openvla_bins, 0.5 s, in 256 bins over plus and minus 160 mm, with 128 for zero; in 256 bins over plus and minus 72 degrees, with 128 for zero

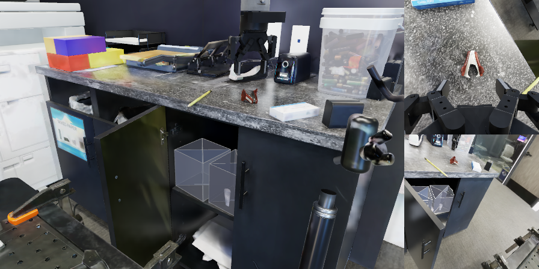R 138 -184 820, 0 91 41, -95 12 -28, 70. Camera 248, 0 -92 -40

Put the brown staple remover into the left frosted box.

129 165 142 128 129 129 210
